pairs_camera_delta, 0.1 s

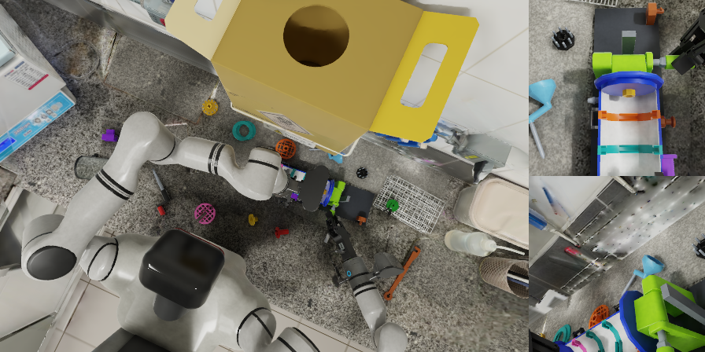R 194 118 856, -25 -77 59, 67 31 68, 16. L 73 49 834, 24 19 95, -33 94 -10, 24. Camera 933, 0 -11 -99

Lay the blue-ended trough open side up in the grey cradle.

R: position x=+2 y=-4 z=+0 rotation rx=+0.0 ry=+0.1 rz=+0.0 grip=-16 | L: position x=-1 y=-1 z=-4 rotation rx=+0.0 ry=-0.2 rz=+0.0 grip=+1
